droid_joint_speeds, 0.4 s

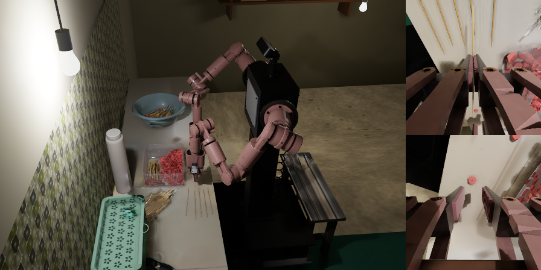R joints -35 98 49 -72 37 109 -46, 306 -72 52, 0 1 -100, 94 35 0, 26. L joints -116 -108 127 -107 -16 124 -143, 334 164 57, -3 -14 -99, 98 -21 0, 2. Camera 444 1559 1282, -8 -82 -56, -99 10 0

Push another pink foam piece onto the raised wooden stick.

[-0.09, 0.10, -0.06, 0.14, -0.12, -0.16, 0.08, 0.67, 0.00, 0.00, 0.00, 0.00, 0.00, 0.00, 0.00, 1.00]
